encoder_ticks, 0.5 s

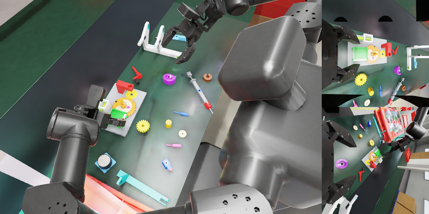R joints -76 -103 90 -129 -64 23 30, 397 -285 191, 40 58 -71, 82 -57 0, 108. L joints -80 37 -95 -89 48 39 -35, 489 20 64, 7 -50 -87, -99 -13 0, 83. Camera 101 321 886, 25 -46 -85, -88 -47 0
1179,873,3071,583,1324,2311,2384,108,1138,2467,966,1030,2593,2493,1645,83

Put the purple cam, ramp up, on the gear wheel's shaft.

1194,925,3071,658,1447,2269,2506,90,1146,2622,1007,835,2683,2546,1761,108
